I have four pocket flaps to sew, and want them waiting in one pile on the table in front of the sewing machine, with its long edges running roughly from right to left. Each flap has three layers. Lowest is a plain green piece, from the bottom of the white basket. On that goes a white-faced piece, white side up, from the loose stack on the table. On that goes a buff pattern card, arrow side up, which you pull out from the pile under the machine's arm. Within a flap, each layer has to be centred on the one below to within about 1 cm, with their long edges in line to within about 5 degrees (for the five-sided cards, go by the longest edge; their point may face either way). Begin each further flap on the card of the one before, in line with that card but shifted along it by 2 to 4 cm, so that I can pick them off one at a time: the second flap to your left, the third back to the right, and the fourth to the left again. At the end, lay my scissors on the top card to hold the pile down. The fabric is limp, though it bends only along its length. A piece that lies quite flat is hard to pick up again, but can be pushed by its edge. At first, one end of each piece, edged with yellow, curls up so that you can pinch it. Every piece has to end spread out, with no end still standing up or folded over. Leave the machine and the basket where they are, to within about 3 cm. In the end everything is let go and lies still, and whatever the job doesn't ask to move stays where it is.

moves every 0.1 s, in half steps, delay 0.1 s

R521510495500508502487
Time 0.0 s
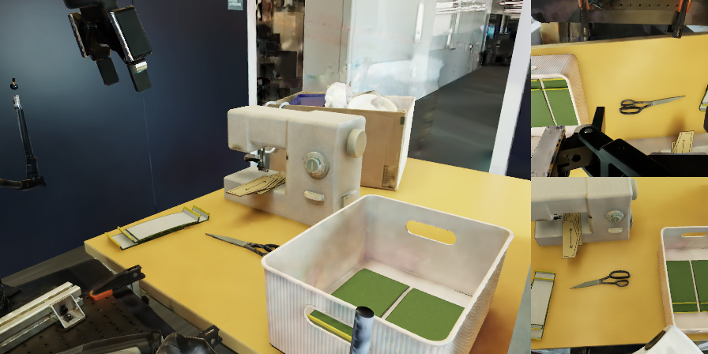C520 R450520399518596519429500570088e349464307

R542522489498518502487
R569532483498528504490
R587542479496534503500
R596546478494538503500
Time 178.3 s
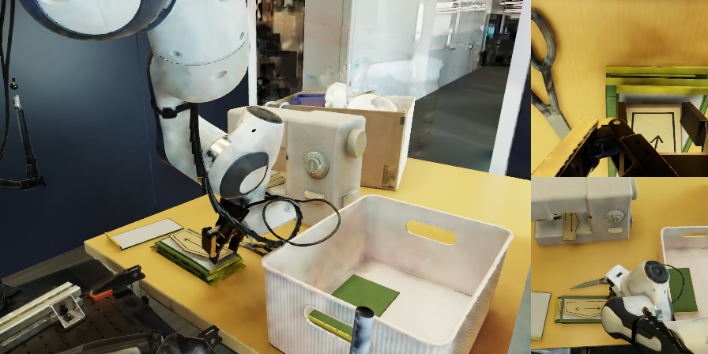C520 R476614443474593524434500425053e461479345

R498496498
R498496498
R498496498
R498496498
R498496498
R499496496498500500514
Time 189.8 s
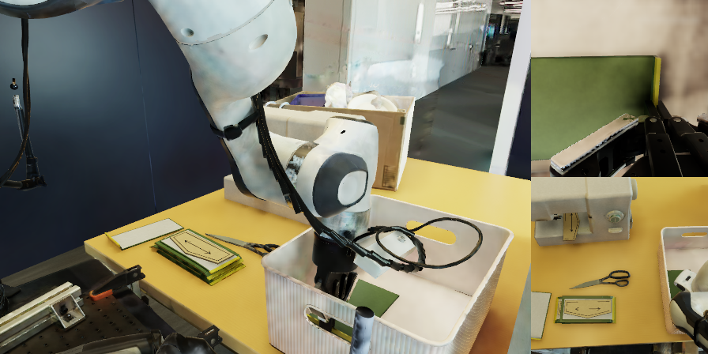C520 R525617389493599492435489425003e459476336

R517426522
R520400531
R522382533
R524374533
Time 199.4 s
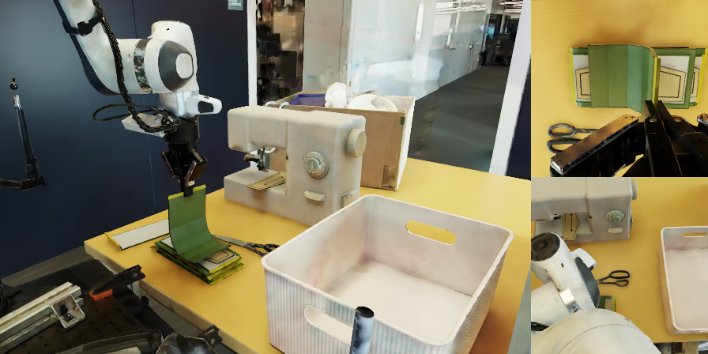C520 R455586460503600497426504568003e426451369

R462572548505500507496
R466566542505500507496
R475554535505500505496
R478548529505500505496
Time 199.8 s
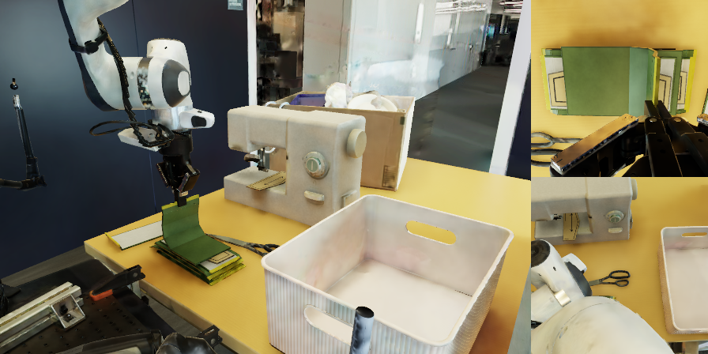C520 R450593464502600497426503568003e431455373

R481542526505500505496
R481538524505500505496
R481536522505500505496
R481536522
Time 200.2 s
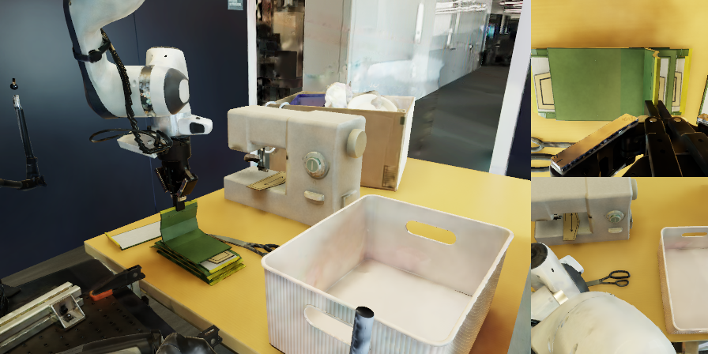C520 R449596466502600498427502568003e432458376

R479536522
R479538520
R482532518
R484528514
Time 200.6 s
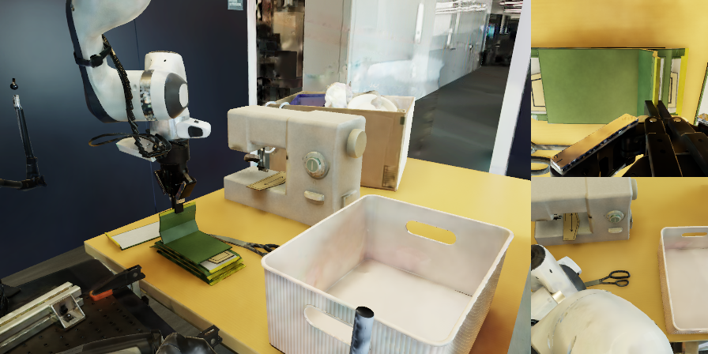C520 R448598468501600498427502568003e433459377

R488524513
R489522511
R489522511
R489522509
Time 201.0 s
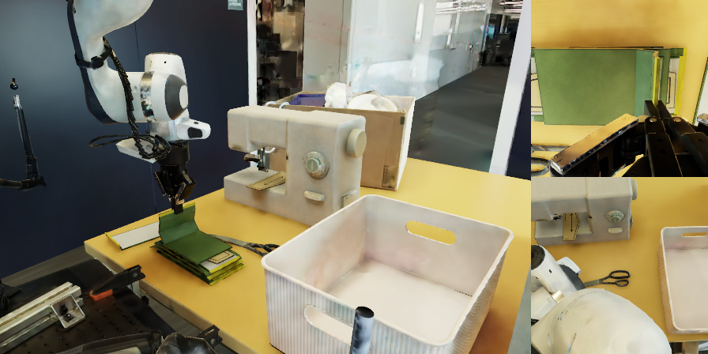C520 R447599468501600499427502568003e434460378

R489520507
R491514505
R496508501
hold
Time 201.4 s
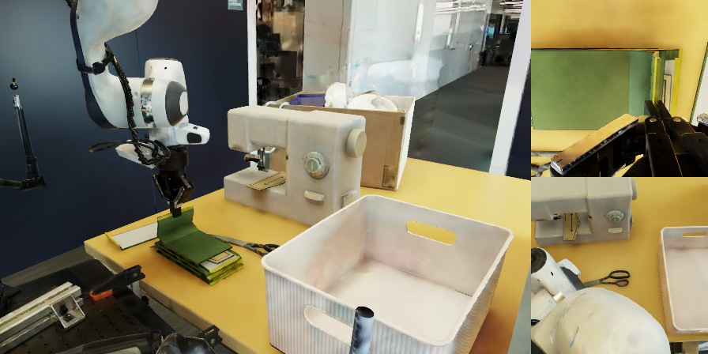C520 R446601469499600500426499568003e435461379

hold
R502498498
R502498498
R502498498
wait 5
R509478489
R521460480
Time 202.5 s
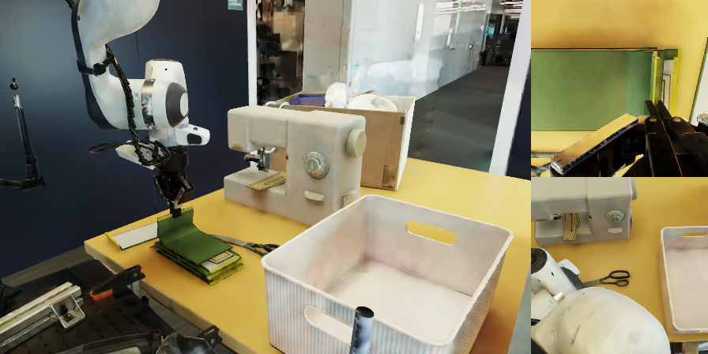C520 R446601469499600500426499568003e435461378

R537428464
R547402447
R555384428
R559378413496496499496
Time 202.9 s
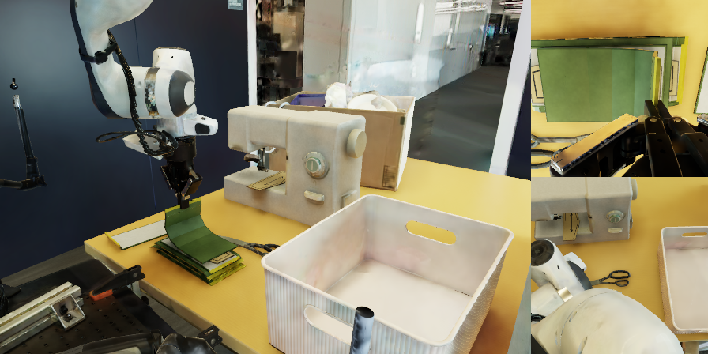C520 R454591467500600502428498569003e431456373

R558382405494496499496
R557390402494494499496
R548406407494494499496
R543422415496494499496
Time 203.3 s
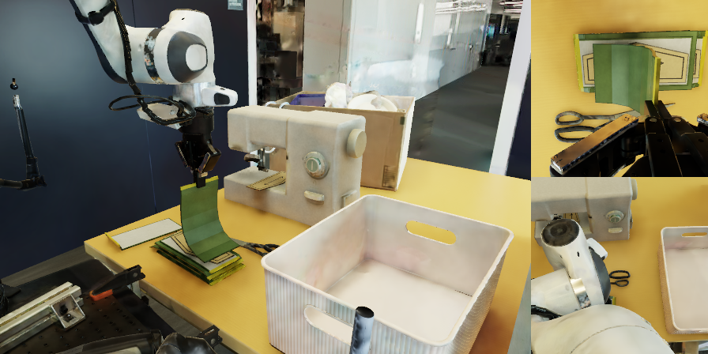C520 R466575456500600501428499570003e421448365

R536434422496494499496
R534442426498494502496
R522460440498494502496
R512476453498494502496
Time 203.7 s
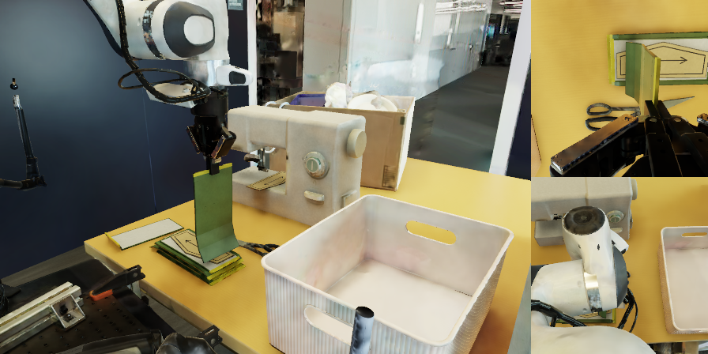C520 R474566448501600501428500570003e413444362

R503490464498494502496
R500496470499494504496
R500498472499496504496
R502496472499496504496
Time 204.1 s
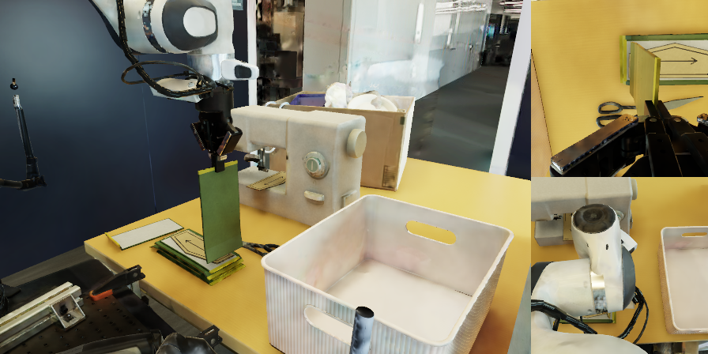C520 R476565445502600500428501569003e410444361

R499496476
R494496481499496504496
R490496485499496504496
R488496486499494504496
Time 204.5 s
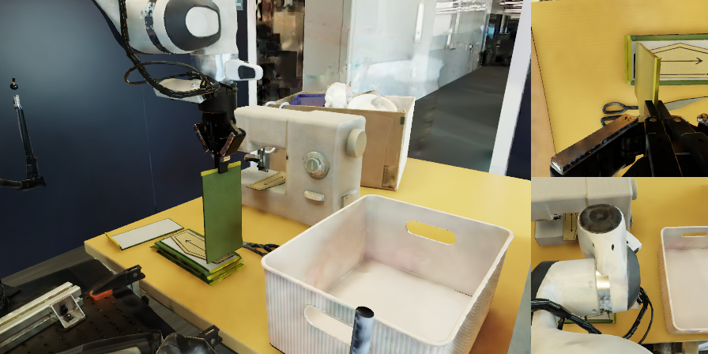C520 R477565443502600500428501570003e410444361

R488496486499494504496
R488496486499496504496
R490496487
R493498491
